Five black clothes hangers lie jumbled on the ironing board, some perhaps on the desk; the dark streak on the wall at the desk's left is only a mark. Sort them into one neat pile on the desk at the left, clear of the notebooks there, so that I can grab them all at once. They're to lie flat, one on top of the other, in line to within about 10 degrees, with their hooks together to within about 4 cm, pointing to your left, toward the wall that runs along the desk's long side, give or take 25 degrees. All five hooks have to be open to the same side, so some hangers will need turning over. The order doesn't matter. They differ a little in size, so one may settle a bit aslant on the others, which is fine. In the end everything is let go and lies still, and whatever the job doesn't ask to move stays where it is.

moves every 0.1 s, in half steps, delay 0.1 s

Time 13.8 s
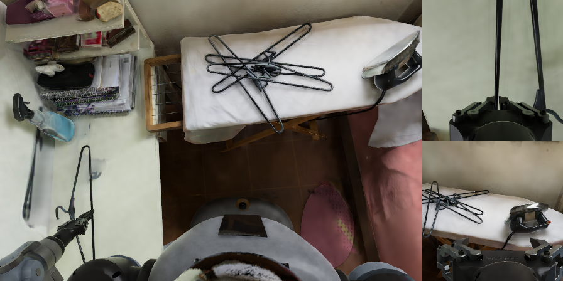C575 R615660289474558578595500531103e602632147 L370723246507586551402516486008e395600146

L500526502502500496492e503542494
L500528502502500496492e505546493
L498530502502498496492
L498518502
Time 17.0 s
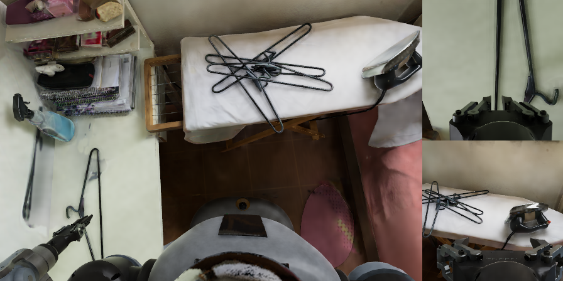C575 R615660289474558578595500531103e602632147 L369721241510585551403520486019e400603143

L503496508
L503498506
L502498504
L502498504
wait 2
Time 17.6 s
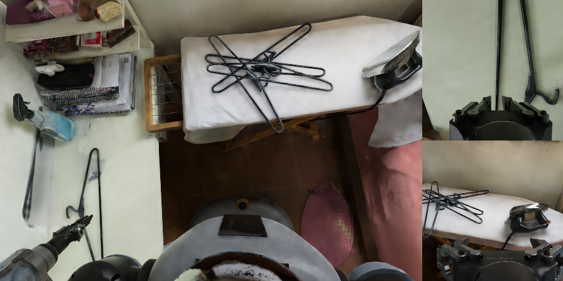C575 R615660289474558578595500531103e602632147 L369721241510585551403520486019e401604142

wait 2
R500500502e504498504
R497502512498496498500e517494510
R494504525498490496500e534486525
R493510537496486496500e549478536
R490514545494484497500e561470549
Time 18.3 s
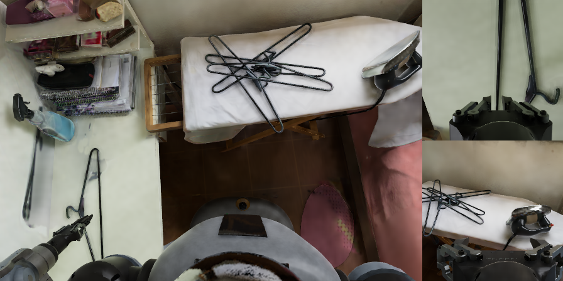C575 R614661292472559576593499536103e608629151 L369721241510585551403520486019e401604142

R483516556493480495500e568464564
R476520566493478493500e573460578
R469526575491476493500e575456594
R459530580489472491500e572454610
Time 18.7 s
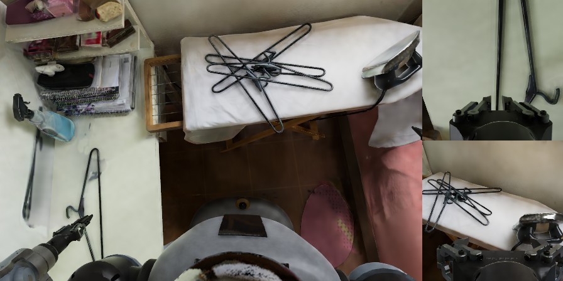C575 R609664305463563568587497550103e621622165 L369721241510585551403520486019e401604142

R451536583489470489500e568452624
R443540584489470489500e557452635
R433546584489468489500e543454645
R423550583489468489500e530458652
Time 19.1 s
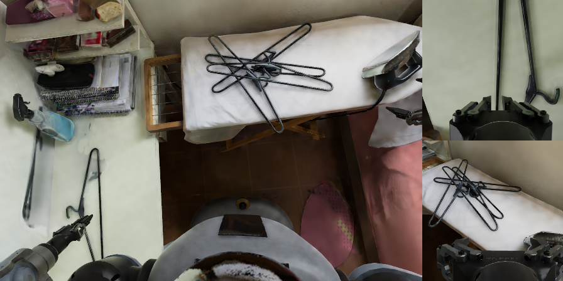C575 R598671322455571554573495568103e634613191 L369721241510585551403520486019e401604142

R415556578489468489500e514462655
R406558573491468489500e500468655
R404558567491468489500e486472652
R401554559493470489500e473476645
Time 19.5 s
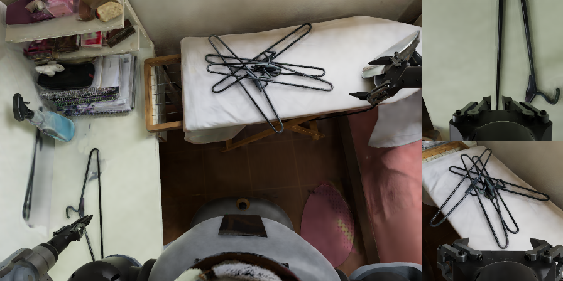C575 R578682337450578537554495584103e636605223 L369721241510585551403520486019e401604142

R398554550493472489500e462482636
R401558539493472489500e455488625
R405550533495474490500e450494611
R416548524497478492500e450496593
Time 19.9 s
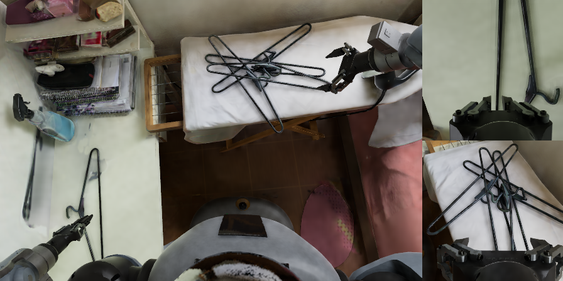C575 R559691346449583524537496593103e630602248 L369721241510585551403520486019e401604142

R425542519497482494500e453498577
R441534511497486494500e459500560
R457524508500490496500e468500543
R474514504500494498500e480502524
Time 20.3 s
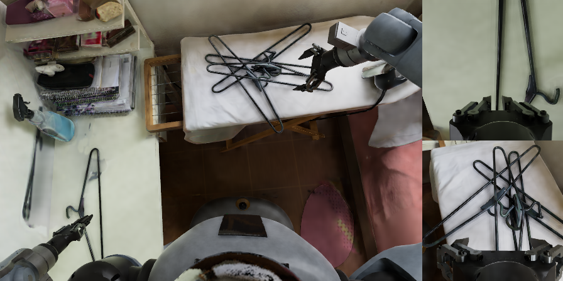C575 R543699350451586515523496597103e621601265 L369721241510585551403520486019e401604142

R492508503e491502511
hold
hold
hold
